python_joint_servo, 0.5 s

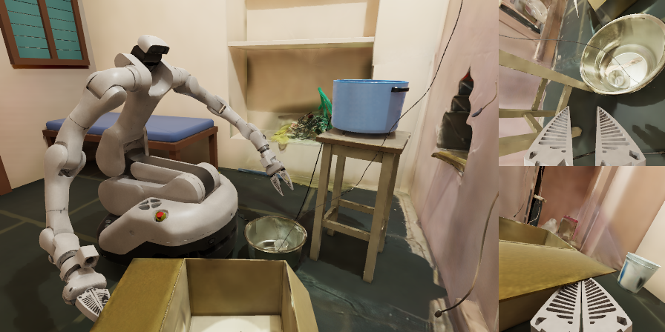R joints -88 -24 15 -52 20 55 -1, 280 -638 302, 91 -39 -15, -32 -88 36, 0. L joints 51 69 30 -100 6 3 -21, 541 286 296, 61 -35 -72, -78 -9 -62, 50. Camera 790 -981 899, -32 88 -34, 94 34 0
right.servo_j([-1.540, -0.423, 0.267, -0.915, 0.351, 0.954, -0.026])
right.gripper.move(0.000)
left.servo_j([0.897, 1.207, 0.530, -1.747, 0.108, 0.059, -0.371])
left.gripper.move(0.050)

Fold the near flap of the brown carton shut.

right.servo_j([-1.559, -0.476, 0.320, -0.982, 0.356, 0.954, -0.057])
left.servo_j([0.844, 1.181, 0.576, -1.649, 0.329, -0.159, -0.426])
left.gripper.move(0.051)
